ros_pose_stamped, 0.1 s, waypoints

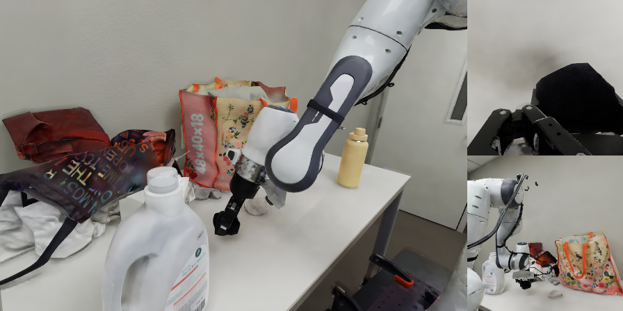R 480 230 55, 24 22 -95, -61 79 3, 69. Camera 31 576 450, 74 -59 -32, -61 -79 6
pose: {position: {x: 0.4803, y: 0.2296, z: 0.0551}, orientation: {x: -0.315, y: 0.935, z: 0.066, w: 0.150}}
gripper: {position: 0.0687}

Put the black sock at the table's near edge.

pose: {position: {x: 0.4365, y: 0.2109, z: 0.0620}, orientation: {x: -0.329, y: 0.930, z: 0.054, w: 0.157}}
gripper: {position: 0.0294}
